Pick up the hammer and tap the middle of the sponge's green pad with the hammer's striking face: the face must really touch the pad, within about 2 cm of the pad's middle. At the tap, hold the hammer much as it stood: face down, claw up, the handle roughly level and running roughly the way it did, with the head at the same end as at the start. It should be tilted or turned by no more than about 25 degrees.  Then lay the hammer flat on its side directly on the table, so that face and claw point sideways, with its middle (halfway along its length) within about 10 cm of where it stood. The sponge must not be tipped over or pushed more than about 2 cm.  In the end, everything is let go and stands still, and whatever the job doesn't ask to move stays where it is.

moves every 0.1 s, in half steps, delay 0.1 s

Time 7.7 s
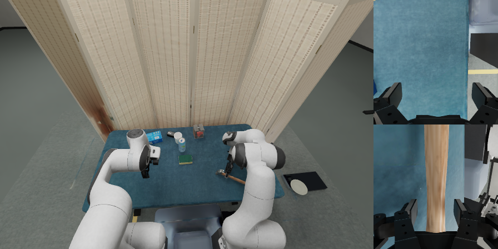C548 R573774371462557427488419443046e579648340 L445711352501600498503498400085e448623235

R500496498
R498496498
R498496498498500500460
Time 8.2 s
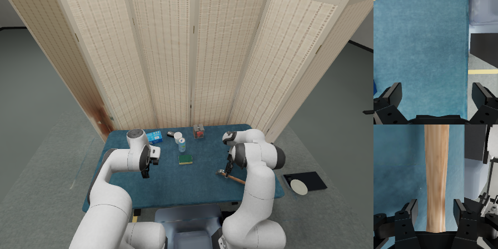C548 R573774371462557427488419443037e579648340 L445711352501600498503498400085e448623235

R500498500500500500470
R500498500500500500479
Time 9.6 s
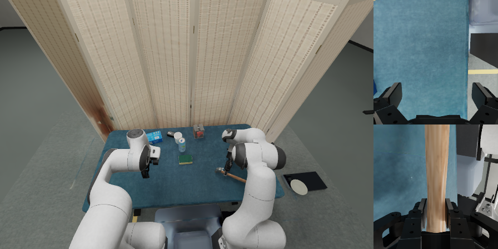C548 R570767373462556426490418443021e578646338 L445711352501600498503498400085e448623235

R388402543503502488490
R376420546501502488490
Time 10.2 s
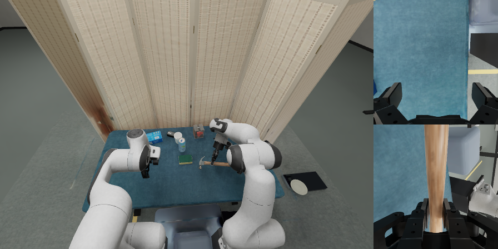C548 R543750384465560428485421441016e569641334 L445711352501600498503498400085e448623235

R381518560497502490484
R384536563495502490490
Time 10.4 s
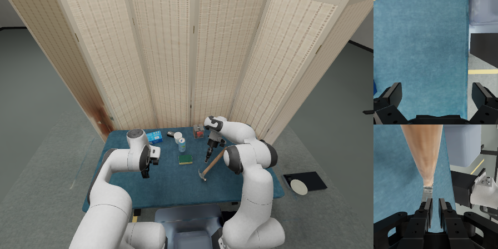C548 R533748388466561429484422440006e566643336 L445711352501600498503498400085e448623235

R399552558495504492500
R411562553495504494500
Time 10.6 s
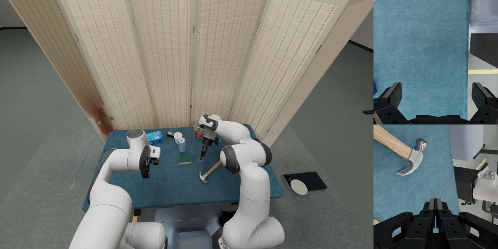C548 R524750392467562429483422440001e563646338 L445711352501600498503498400085e448623235

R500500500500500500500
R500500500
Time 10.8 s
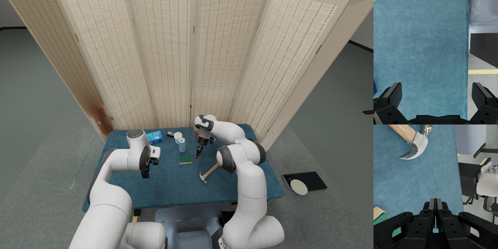C548 R518753395468562428482422440001e561651341 L445711352501600498503498400085e448623235

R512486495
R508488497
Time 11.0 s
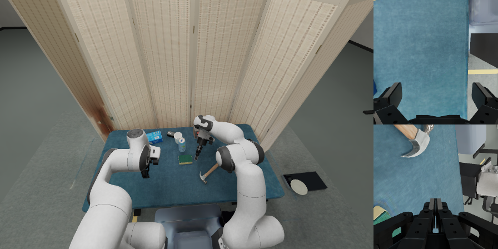C548 R518753395468561428483421441001e560652342 L445711352501600498503498400085e448623235

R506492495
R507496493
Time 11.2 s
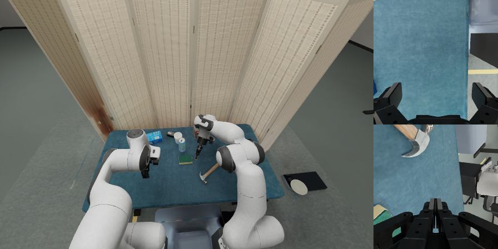C548 R518753395467562428483422440001e561651342 L445711352501600498503498400085e448623235

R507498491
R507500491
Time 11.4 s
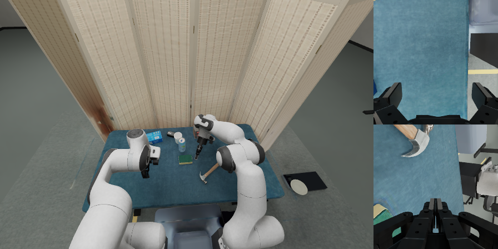C548 R518752395467562428483422440001e561651342 L445711352501600498503498400085e448623235

R505500492
R504500496
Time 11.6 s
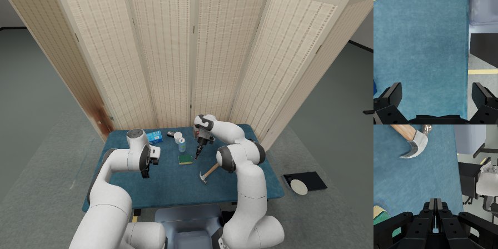C548 R518752394467562428483421441001e561651341 L445711352501600498503498400085e448623235

hold
R500504504
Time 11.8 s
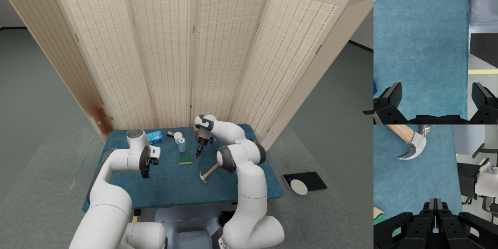C548 R519752394467561428483421441001e561650341 L445711352501600498503498400085e448623235

R500504504
R500504504
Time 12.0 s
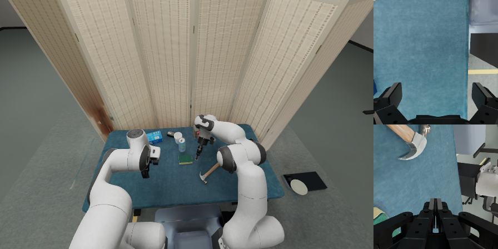C548 R519752394467562429482422440001e561650341 L445711352501600498503498400085e448623235

hold
hold
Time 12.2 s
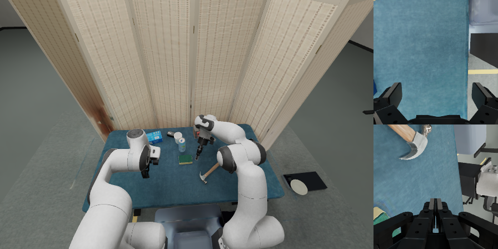C548 R519752394467562429482422440001e561650341 L445711352501600498503498400085e448623235

hold
R502500498509484511539
R506500495518468524539
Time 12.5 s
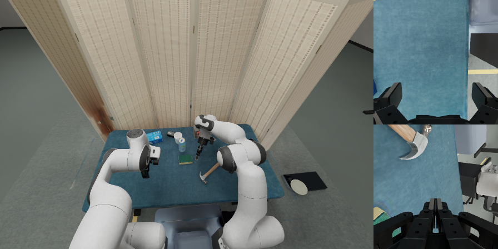C548 R519752394467562429483422440001e561650341 L445711352501600498503498400085e448623235

R515498487534436545539
R524496480549408560526
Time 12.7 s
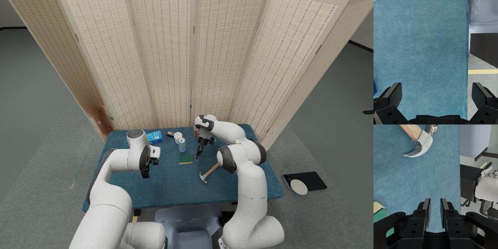C548 R519752394468563429495425435020e561649340 L445711352501600498503498400085e448623235

R531492470554388571515
R535486463556380575500
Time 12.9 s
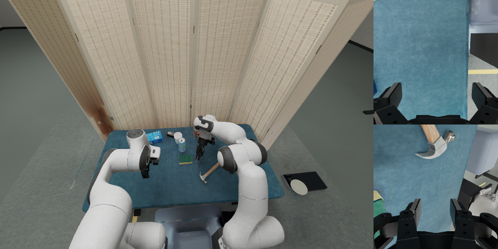C548 R520753394473567431525436428038e561647339 L445711352501600498503498400085e448623235

R542486457552376575500
R548490454550372574500
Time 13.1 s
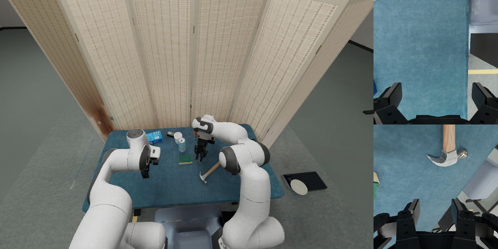C548 R522753392480573434559455433040e562643336 L445711352501600498503498400085e448623235

R550496454546368570500
R550502454545364568500
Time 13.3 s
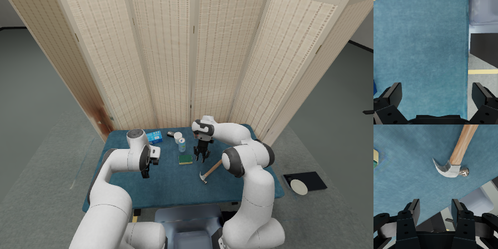C548 R525752389485578439585478452040e564639331 L445711352501600498503498400085e448623235

R548508456541362564500
R546512458539360559500
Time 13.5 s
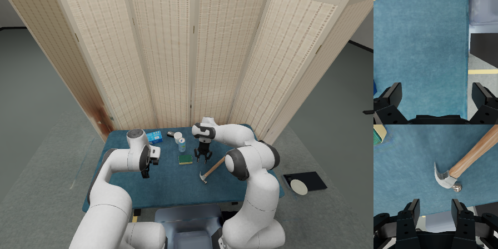C548 R528753387490582444599501484040e565634327 L445711352501600498503498400085e448623235

R546518460538356555500
R543520463536354553500
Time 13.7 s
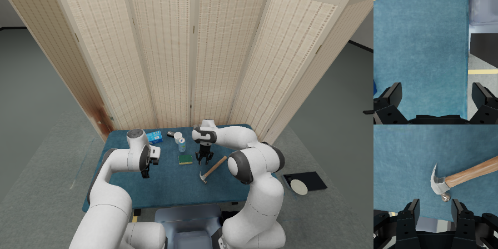C548 R531755384495587450596518522040e566631322 L445711352501600498503498400085e448623235

R539526467532352547500
R537528471531350543500
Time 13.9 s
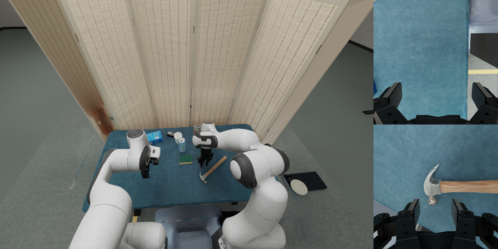C548 R534757381499591458577528557040e567628318 L445711352501600498503498400085e448623235

R532532477529348537500
R528534480527348532500
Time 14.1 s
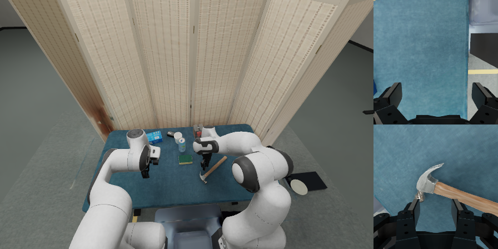C548 R536760380502594466545530584040e567626314 L445711352501600498503498400085e448623235

R523536486526346526500
R519538490524344522500
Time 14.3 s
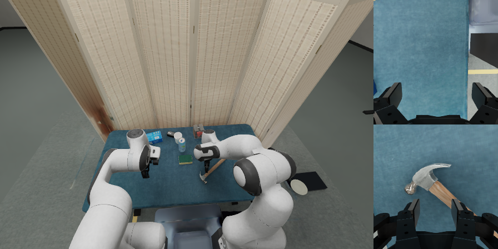C548 R538764378505596474505526596040e567624311 L445711352501600498503498400085e448623235

R513532493521370516500
R508528497515396509500
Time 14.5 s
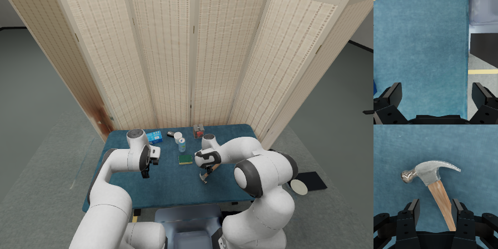C548 R539767377507598482466519592040e567623310 L445711352501600498503498400085e448623235

R508518501512436505500
R503512506508466501500
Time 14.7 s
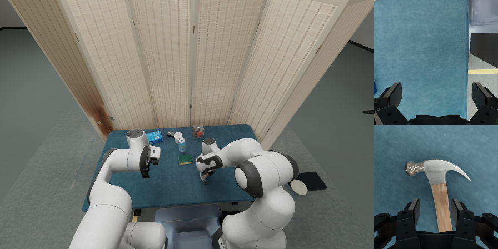C548 R540770376507599488443514581040e568623310 L445711352501600498503498400085e448623235

R501504510504484498500
R499498512502492498500
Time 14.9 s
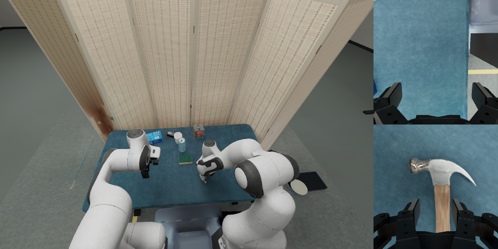C548 R541771375507599490437513576040e568623310 L445711352501600498503498400085e448623235

R499496514502494498500
R499496514
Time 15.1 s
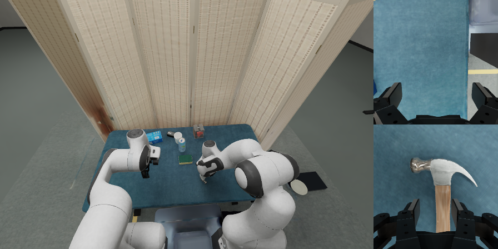C548 R541772375508599490436513576040e568623310 L445711352501600498503498400085e448623235

R499496514
R499496514
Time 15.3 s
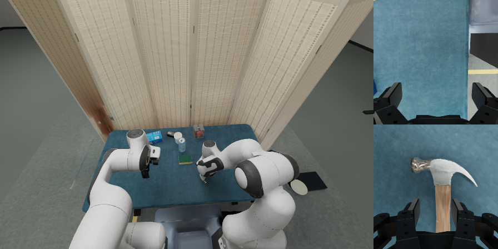C548 R541772375508599490435513575040e568623310 L445711352501600498503498400085e448623235

R497496514
R497498512
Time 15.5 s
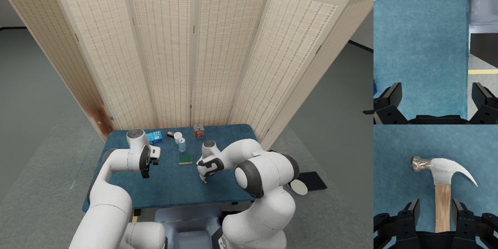C548 R541771376508599491434513574040e568623310 L445711352501600498503498400085e448623235

R497500510
R498502504
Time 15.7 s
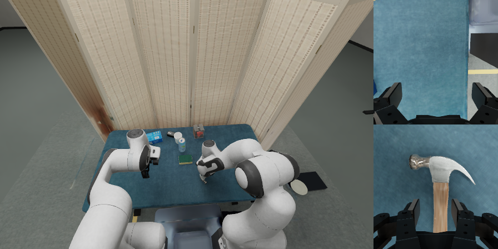C548 R541771377509599491434512574040e568623310 L445711352501600498503498400085e448623235

R498504500
R498504498
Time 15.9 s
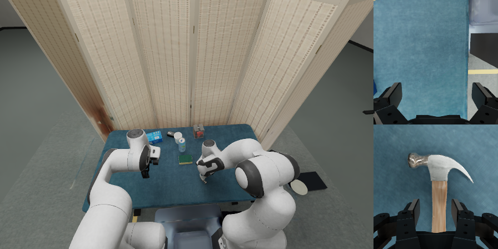C548 R541771377509599492434512574040e568623310 L445711352501600498503498400085e448623235

R498504498
R498504498
R498504498
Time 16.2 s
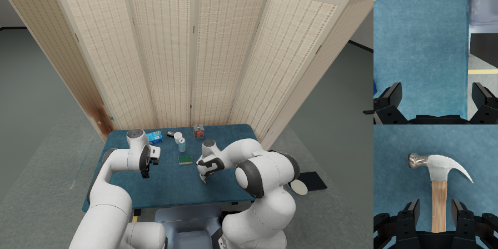C548 R541771377509599492434512574040e568623309 L445711352501600498503498400085e448623235

R498504500
R498504500
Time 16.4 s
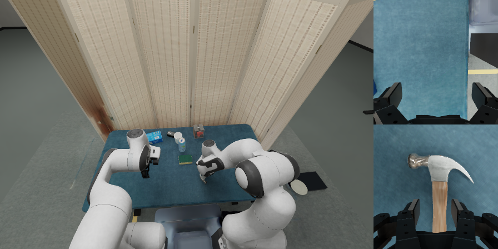C548 R541771377509599491434512574040e568623310 L445711352501600498503498400085e448623235

R498504502
hold
